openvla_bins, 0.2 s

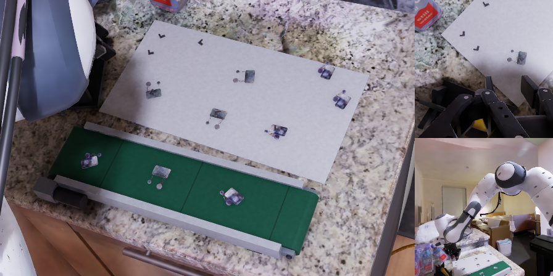R -157 -143 1019, 48 34 81, 34 78 -53, 39. Camera 863, -16 -52 -84

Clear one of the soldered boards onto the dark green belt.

135 131 125 131 138 154 113
